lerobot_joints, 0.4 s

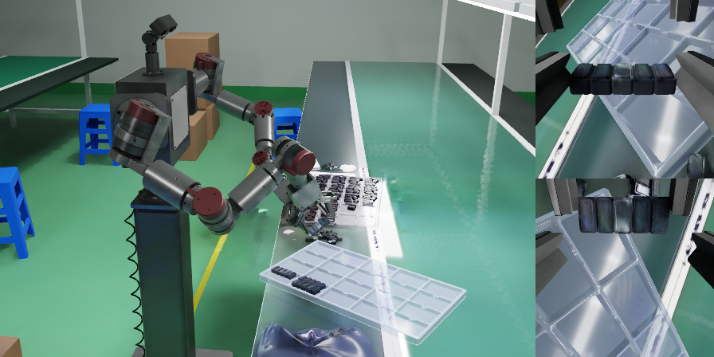R joints 155 -52 -118 -78 72 92 -81, 503 -206 120, 29 49 -82, 78 38 50, 81. L joints 14 97 32 -56 21 31 -93, 494 -180 107, 59 -74 -34, -75 -34 -56, 69. Camera 518 -1835 856, -10 93 -34, 99 11 0
{"right_j1.pos": 155.2, "right_j2.pos": -51.9, "right_j3.pos": -117.6, "right_j4.pos": -77.9, "right_j5.pos": 72.4, "right_j6.pos": 92.2, "right_j7.pos": -81.2, "right_grip.pos": 98, "left_j1.pos": 14.5, "left_j2.pos": 96.7, "left_j3.pos": 31.6, "left_j4.pos": -56.5, "left_j5.pos": 20.6, "left_j6.pos": 31.2, "left_j7.pos": -93.2, "left_grip.pos": 83}

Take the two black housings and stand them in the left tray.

{"right_j1.pos": 154.2, "right_j2.pos": -53.1, "right_j3.pos": -113.7, "right_j4.pos": -78.0, "right_j5.pos": 70.2, "right_j6.pos": 94.6, "right_j7.pos": -82.2, "right_grip.pos": 100, "left_j1.pos": 14.5, "left_j2.pos": 96.7, "left_j3.pos": 31.6, "left_j4.pos": -56.5, "left_j5.pos": 20.6, "left_j6.pos": 31.2, "left_j7.pos": -93.2, "left_grip.pos": 77}
